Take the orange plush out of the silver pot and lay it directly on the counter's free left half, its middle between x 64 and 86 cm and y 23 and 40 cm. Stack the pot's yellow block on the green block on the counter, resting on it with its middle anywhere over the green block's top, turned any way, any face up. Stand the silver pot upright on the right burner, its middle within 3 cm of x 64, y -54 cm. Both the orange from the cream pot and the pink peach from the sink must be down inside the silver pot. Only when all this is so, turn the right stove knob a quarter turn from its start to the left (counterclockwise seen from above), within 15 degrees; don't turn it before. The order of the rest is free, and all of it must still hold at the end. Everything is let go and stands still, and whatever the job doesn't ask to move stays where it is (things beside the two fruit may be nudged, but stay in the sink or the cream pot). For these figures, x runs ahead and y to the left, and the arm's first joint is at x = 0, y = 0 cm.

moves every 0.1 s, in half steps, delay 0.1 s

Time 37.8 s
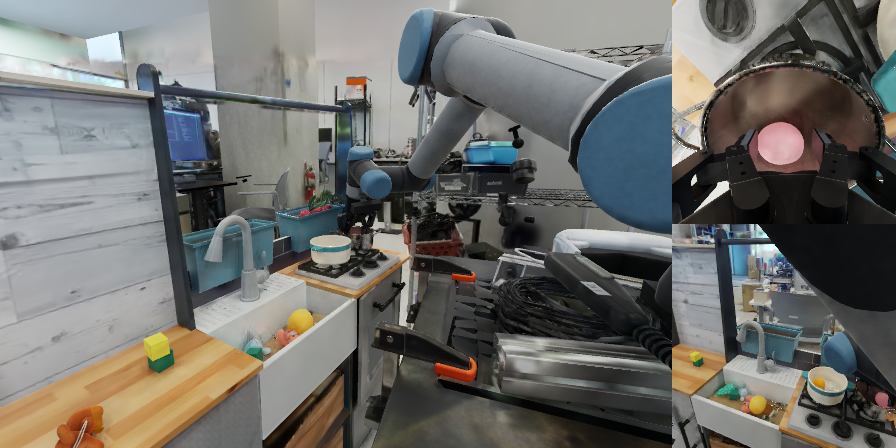C514 R514575523497595531406508468050

R471386431472552527500
R456400412453580536506
R445418400442602541506
R440442395431616539506
R436458394424624535506
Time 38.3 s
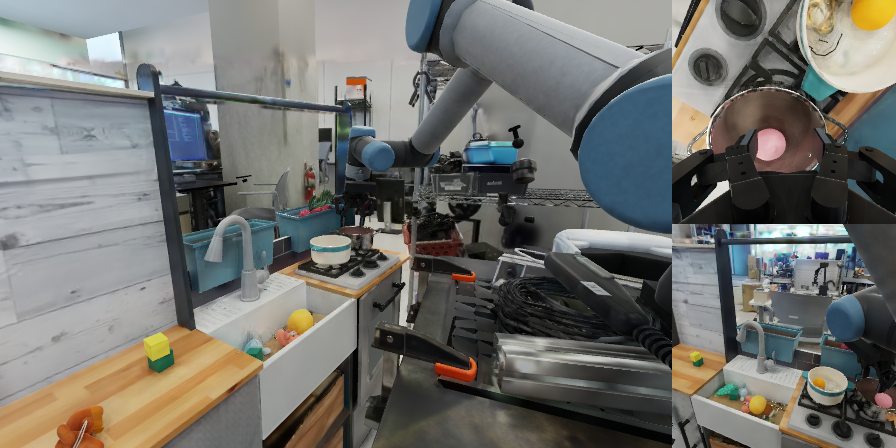C514 R509562511489599513401489503055

R434474397418626526500
R433482401412626519500
R440488412416616510500
R444496421421606505500
R456500438436582501500
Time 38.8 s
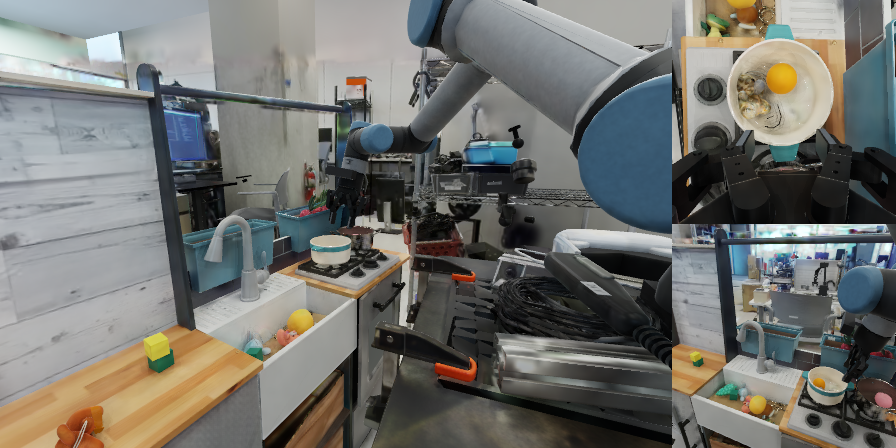C514 R499560496476595481425494566055

R468502454450562498500
R479502472467540498500
R488502484481524498500
R494500493489512498500
R498500499496506499500
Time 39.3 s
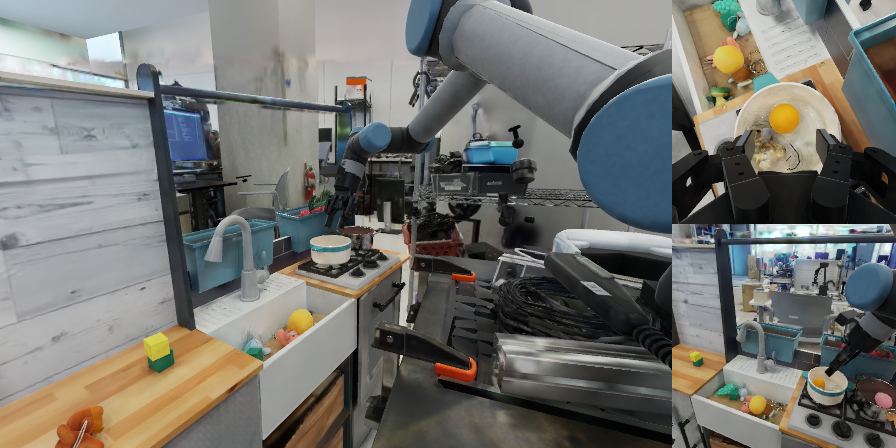C514 R495560490470590469444510582055

hold
hold
hold
R497512497500502500488
R494524493500504500488
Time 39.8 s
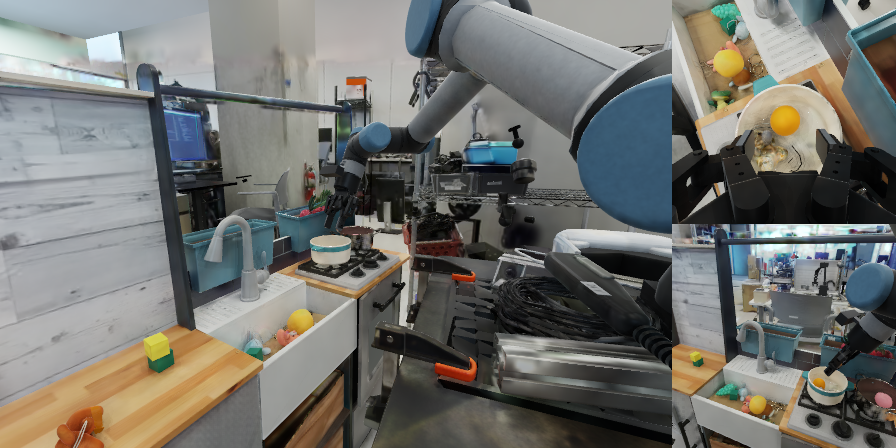C514 R495560490470590468445511583055

R483556481498506500488
R473584472498508500490
R469592466
R467590465
R472574470
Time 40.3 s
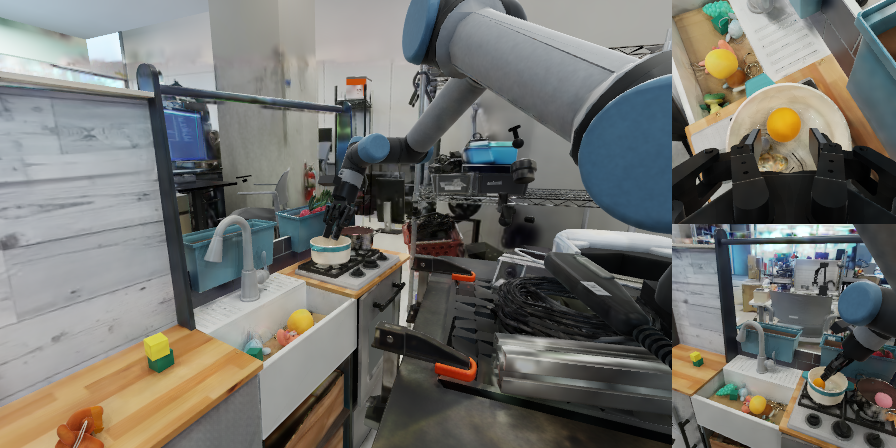C514 R493569487468590469449511585044

R477560475
R483540481
R488526486
R491514490
R494508491
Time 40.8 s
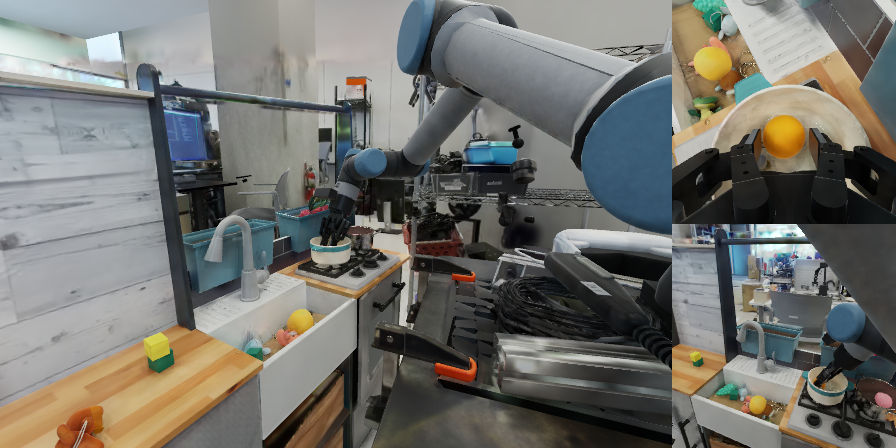C514 R490576485468590469449511585044

R496506491
R496504493
R499502494
hold
hold
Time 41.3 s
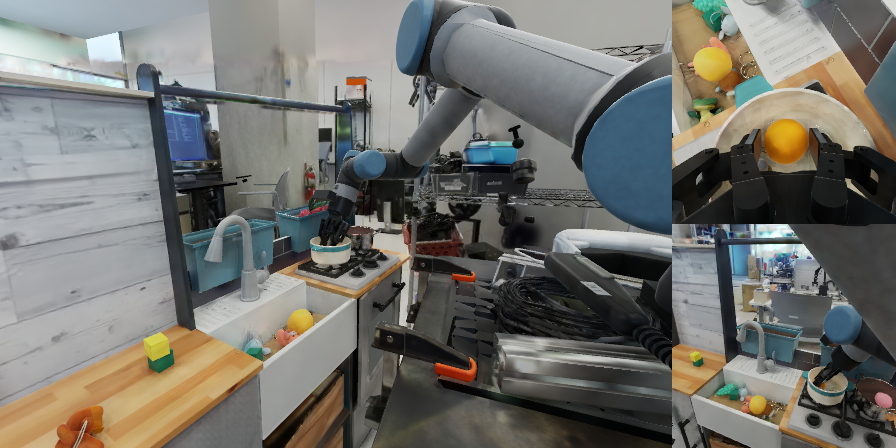C514 R490577484468590469449512585044

hold
R500496502
R501496504
R501496504
R501496504
R501496504
R501496504
R501496504502500501460
R500496502502500501460
R501486504502500501460
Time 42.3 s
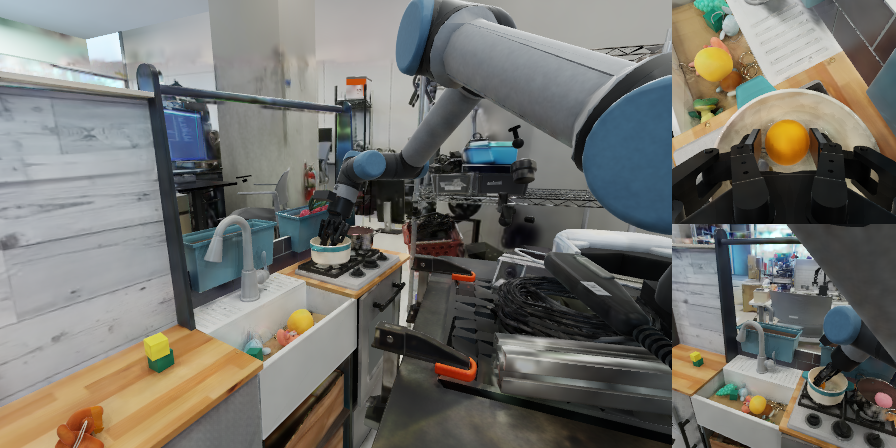C514 R490577484468590469449511585043

R503476503
R508448508502494500462
R514420515504488499462
R533398535514468497462
R549380558521448495490
